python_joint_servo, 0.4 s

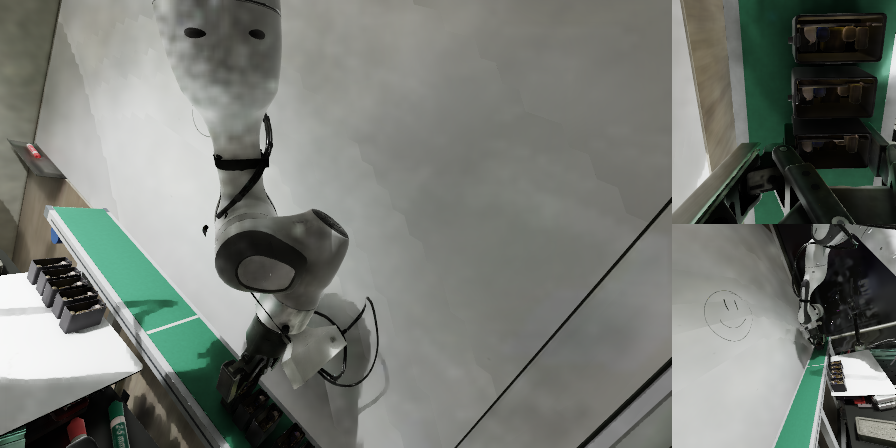R joints -20 22 -11 -131 9 151 -125, 447 -279 74, -1 1 -100, -100 6 1, 50. Camera 92 -425 511, 91 34 -23, 41 -79 45
arm.servo_j([-0.347, 0.378, -0.200, -2.288, 0.156, 2.640, -2.183])
arm.gripper.move(0.050)

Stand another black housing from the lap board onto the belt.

arm.servo_j([-0.347, 0.388, -0.199, -2.295, 0.157, 2.663, -2.189])
arm.gripper.move(0.077)
